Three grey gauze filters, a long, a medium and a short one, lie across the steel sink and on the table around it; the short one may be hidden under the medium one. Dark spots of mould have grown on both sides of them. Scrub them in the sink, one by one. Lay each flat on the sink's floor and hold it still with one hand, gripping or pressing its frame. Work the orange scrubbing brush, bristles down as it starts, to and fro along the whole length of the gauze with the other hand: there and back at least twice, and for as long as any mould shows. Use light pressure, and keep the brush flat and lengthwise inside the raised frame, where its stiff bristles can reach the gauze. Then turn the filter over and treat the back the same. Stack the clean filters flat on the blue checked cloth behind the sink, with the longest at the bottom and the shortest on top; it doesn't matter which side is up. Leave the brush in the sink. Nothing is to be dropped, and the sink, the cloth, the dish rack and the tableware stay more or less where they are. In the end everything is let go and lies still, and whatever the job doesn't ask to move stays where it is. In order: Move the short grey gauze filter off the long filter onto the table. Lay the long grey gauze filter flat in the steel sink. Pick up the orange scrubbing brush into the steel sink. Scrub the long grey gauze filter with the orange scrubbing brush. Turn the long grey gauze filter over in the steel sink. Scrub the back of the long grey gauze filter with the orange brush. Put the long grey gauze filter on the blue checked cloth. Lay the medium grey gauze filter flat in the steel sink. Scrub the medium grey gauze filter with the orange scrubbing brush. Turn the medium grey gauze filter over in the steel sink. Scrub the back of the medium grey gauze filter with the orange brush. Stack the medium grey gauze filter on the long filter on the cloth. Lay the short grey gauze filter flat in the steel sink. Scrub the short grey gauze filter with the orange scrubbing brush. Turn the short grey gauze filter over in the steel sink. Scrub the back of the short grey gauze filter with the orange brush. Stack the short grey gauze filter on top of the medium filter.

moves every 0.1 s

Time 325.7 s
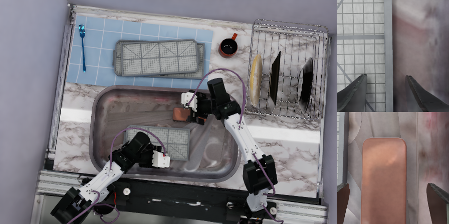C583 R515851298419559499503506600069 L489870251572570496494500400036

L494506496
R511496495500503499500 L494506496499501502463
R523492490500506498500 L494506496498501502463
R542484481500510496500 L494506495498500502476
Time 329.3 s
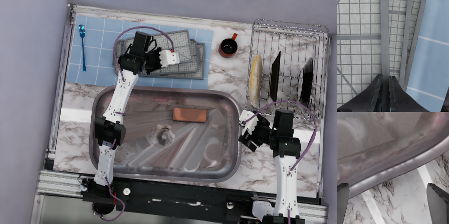C583 R568830278437572529546504589069 L493848344566573516518505402007

L504494492491500494494
L505482492496500495493
L507475495500501494493
L507475498501501494494
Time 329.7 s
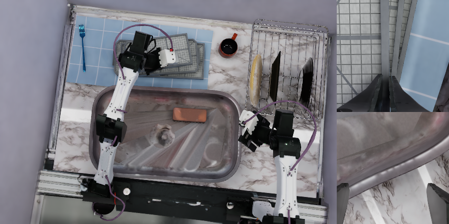C583 R568830278437572529546504589069 L492850342567574511518498402007

L507479498501501494494
L505481499501500495494
L503489499500500497494
L501492499
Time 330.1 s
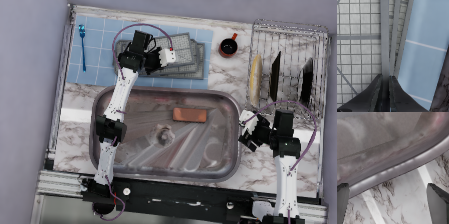C583 R568830278437572529546504589069 L494847342570571511517497402007

L500493500
L500497501
hold
hold
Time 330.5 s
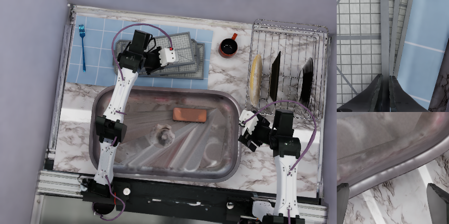C583 R568831278437572529546504589069 L494845342570570511517498402007

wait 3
L500512502
L500523503
L500523503
L501521504
